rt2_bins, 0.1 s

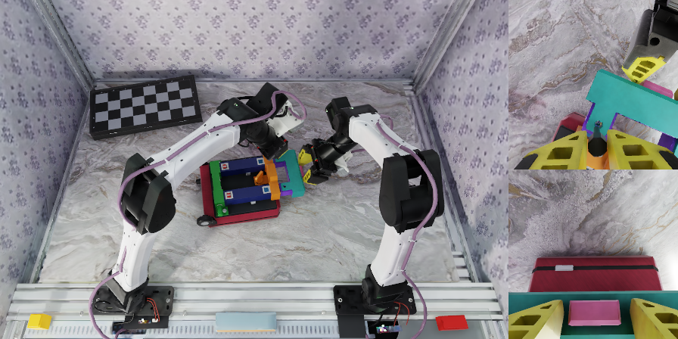R 324 -141 98, -10 55 -83, -99 -16 1, 45. L 362 -65 162, 26 -41 -88, -83 -56 1, 11. Camera -170 -2 953, 50 0 -86, 0 -100 0

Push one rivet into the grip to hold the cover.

0 128 128 128 128 128 128 132 128 128 126 128 128 128 255
